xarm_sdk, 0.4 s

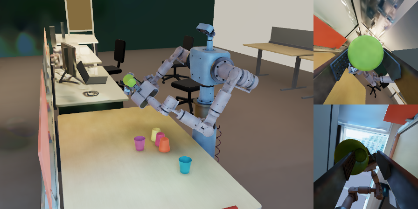R 559 -39 426, 30 93 21, 26 14 -96, 44. L 549 27 454, 31 -90 30, -71 0 71, 61. Camera 992 1674 932, -33 -88 -34, -94 35 0
right.set_servo_cartesian([559.3, -39.0, 426.1, -77.4, -11.3, -20.1])
right.set_gripper_position(456)
left.set_servo_cartesian([549.1, 27.2, 453.8, 66.8, -39.7, 34.1])
left.set_gripper_position(628)

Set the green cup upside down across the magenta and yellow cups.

right.set_servo_cartesian([560.4, -57.3, 436.4, -77.3, -11.6, -20.5])
right.set_gripper_position(455)
left.set_servo_cartesian([549.5, 45.8, 464.8, 66.5, -39.7, 34.1])
left.set_gripper_position(465)
